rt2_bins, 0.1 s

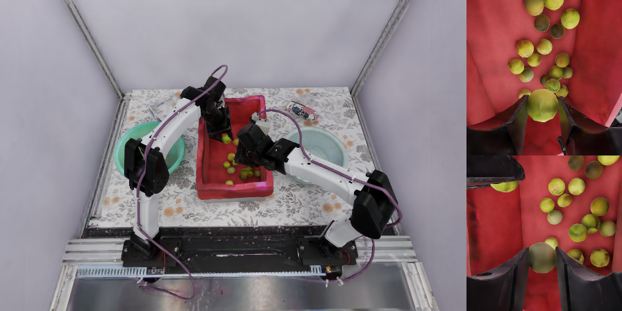R 279 -8 181, 61 30 -73, 0 -92 -38, 32. L 369 42 176, 22 -35 -91, 1 -93 36, 34. Camera -167 17 956, 50 0 -86, -1 -100 -1

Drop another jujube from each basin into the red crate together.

0 128 129 126 128 128 128 199 128 127 126 128 128 128 190
